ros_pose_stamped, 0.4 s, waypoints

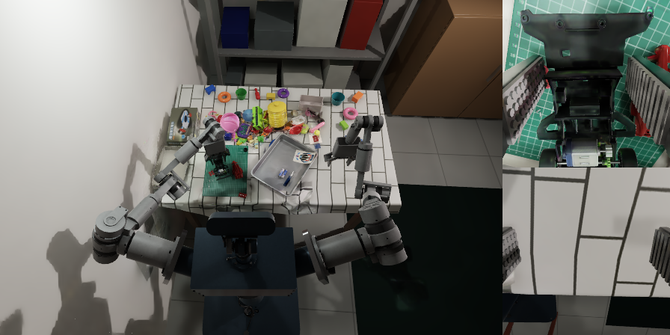R 450 -417 127, -1 0 -100, 2 -100 0, 81. L 512 156 68, 0 0 -100, 30 -95 0, 54. Camera -200 -37 1321, 47 2 -88, 0 -100 -2
right_pose: {position: {x: 0.4497, y: -0.4168, z: 0.1270}, orientation: {x: 1.000, y: 0.011, z: -0.003, w: 0.001}}
right_gripper: {position: 0.0806}
left_pose: {position: {x: 0.5116, y: 0.1558, z: 0.0679}, orientation: {x: -0.988, y: -0.152, z: -0.003, w: 0.001}}
left_gripper: {position: 0.0540}

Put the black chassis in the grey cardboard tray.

right_pose: {position: {x: 0.4500, y: -0.4167, z: 0.1270}, orientation: {x: 1.000, y: 0.011, z: -0.003, w: 0.001}}
left_pose: {position: {x: 0.5117, y: 0.1557, z: 0.0819}, orientation: {x: -0.988, y: -0.154, z: -0.004, w: -0.003}}
left_gripper: {position: 0.0484}
